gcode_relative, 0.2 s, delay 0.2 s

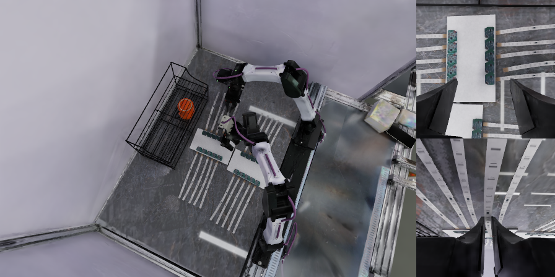R 412 -236 39, -3 19 -98, -100 -9 1, 8. L 367 -55 115, 76 3 -65, 3 -100 -1, 80. Camera 305 291 1142, 12 -28 -95, -91 -42 1

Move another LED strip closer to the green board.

T1 G91 G1 X0.0 Y0.2 Z-2.2 A0.0 B0.0 C-0.1 S0.0
T2 G91 G1 X0.0 Y0.0 Z0.0 A0.0 B0.0 C0.0 S80.9
